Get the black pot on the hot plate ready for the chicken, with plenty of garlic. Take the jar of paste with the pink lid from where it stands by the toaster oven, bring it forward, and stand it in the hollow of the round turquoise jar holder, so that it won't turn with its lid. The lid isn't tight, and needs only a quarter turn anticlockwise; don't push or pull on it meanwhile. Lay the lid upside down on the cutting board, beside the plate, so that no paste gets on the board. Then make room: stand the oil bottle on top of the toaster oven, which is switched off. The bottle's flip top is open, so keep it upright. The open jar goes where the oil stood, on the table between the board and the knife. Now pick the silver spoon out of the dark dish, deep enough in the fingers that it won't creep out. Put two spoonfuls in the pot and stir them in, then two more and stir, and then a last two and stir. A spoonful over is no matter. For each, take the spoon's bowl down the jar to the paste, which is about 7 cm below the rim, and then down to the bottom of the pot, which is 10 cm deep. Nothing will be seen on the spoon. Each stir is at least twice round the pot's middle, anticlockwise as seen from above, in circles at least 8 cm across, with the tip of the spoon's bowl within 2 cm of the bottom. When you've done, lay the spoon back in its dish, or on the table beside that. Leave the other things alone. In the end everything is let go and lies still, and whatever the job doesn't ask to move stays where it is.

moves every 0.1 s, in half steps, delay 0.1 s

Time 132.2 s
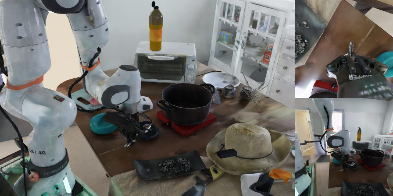C530 R481685474499600499414500552016e435524436

R500502497500500500540
R500502497500500500540
R501502499500500500540
R501496499500502500540
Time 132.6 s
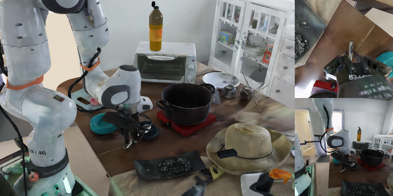C530 R481685474499600499414500551047e435524436

R501490499500502500540
R501472499500502500537
R500456500500502500528
R499432501500504503519
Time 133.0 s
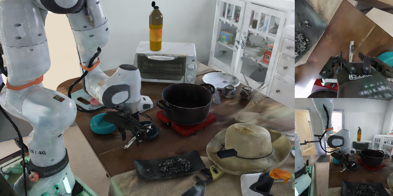C530 R482682474500600499413501550083e433523431

R497412503500504503510
R502388510500506503500
R506372514500506503500
R510366518
